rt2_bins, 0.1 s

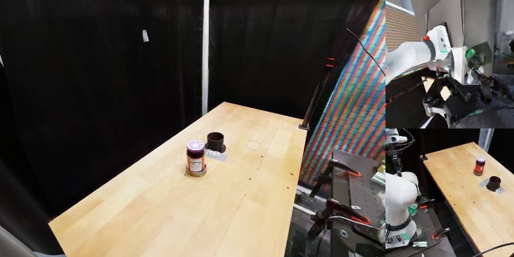R 62 236 206, -6 -56 -82, 10 82 -57, 65. Camera 351 655 486, 56 -65 -52, -77 -64 -1

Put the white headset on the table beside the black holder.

0 128 127 126 127 128 128 68
